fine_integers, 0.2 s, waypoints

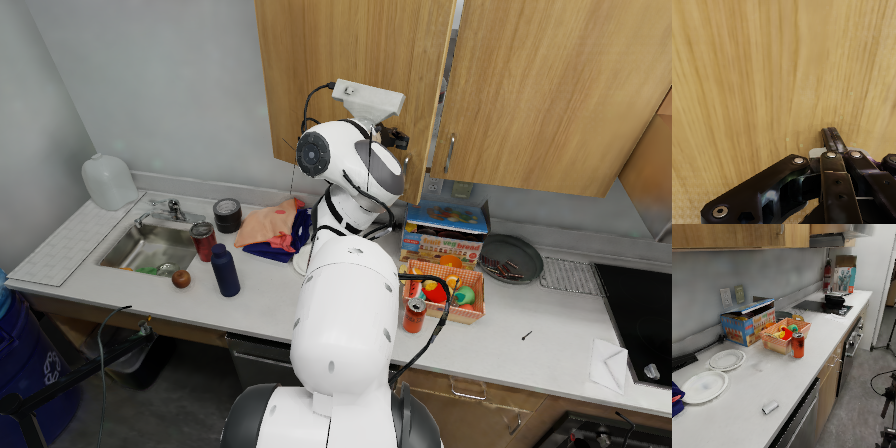R 655 26 686, 90 -29 -34, -31 -95 -1, 0. Camera -143 -23 1122, 72 16 -67, 22 -98 0
65455,2644,68636,24025,-3881,16958,0

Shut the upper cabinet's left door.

70397,2164,69129,23973,-3282,17370,10
